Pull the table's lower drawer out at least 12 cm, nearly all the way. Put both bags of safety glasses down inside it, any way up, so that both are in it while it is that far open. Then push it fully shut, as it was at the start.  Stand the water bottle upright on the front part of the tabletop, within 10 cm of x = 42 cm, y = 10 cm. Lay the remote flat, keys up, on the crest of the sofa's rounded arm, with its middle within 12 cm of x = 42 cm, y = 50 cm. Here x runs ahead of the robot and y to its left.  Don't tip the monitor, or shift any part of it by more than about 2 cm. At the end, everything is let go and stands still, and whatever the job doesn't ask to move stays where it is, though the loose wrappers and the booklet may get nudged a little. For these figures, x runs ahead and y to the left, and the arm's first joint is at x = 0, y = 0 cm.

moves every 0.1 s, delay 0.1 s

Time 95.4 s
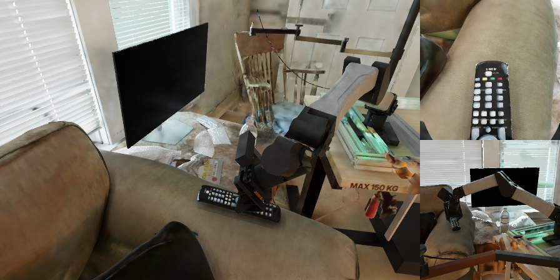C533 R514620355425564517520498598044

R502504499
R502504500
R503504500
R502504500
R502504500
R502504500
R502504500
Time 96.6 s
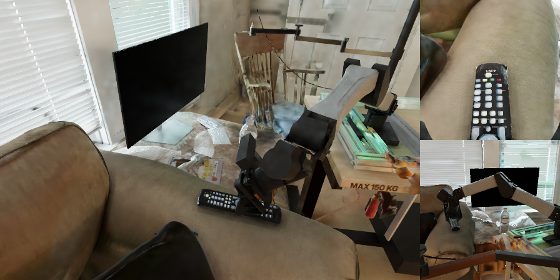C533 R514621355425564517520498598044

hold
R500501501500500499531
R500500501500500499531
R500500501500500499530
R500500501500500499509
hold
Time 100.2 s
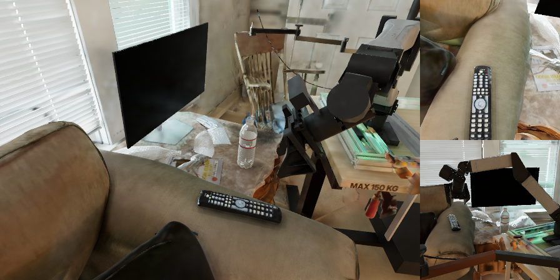C533 R535588355425564517521498598075

R500505500
R500505500
R500505500
R500504500
R500504500
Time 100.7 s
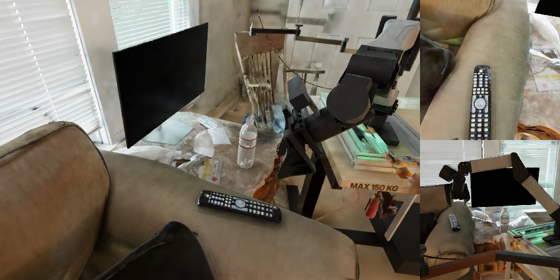C533 R535589355425564517521498598075

R500504500
R500504500
R500504500
R500504500
R500503500
R500503500
R500503500
R500503500
R500503500
R500503500
R500503500
R500503500
R500502500
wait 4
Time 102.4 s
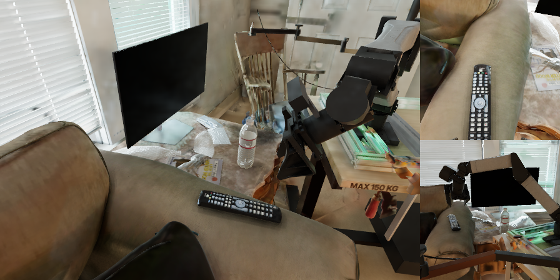C533 R535589355425564517521498598075

done
